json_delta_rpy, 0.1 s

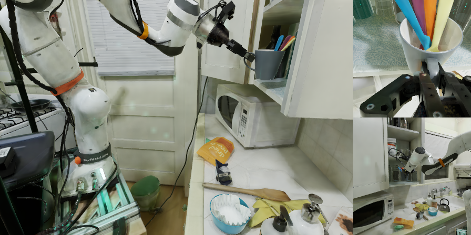R 557 -226 472, 62 -57 -53, -68 -73 -1, 15. Camera -11 -688 512, 45 81 -37, 87 -49 -1

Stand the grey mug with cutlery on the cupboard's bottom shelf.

{"arm": {"position": {"x": 8.8, "y": -6.1, "z": -7.3}, "rotation": {"roll": 0.0, "pitch": -0.1, "yaw": 0.3}, "grip": 0.00}}
